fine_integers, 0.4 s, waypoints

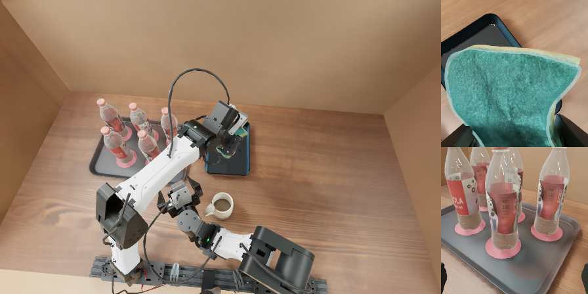R 265 141 162, 82 55 -16, 56 -83 0, 97. L 422 -35 230, 48 -32 -81, -56 -83 0, 55. Camera 26 -20 895, 48 2 -88, 8 -100 2
26457,14138,16172,-20443,-6300,-17472,9719,42237,-3496,23012,27130,-8224,8662,5524

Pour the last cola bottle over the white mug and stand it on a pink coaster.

23574,9418,18399,-19523,-7154,-17146,9812,44811,-3745,16266,28273,-7694,6949,3018
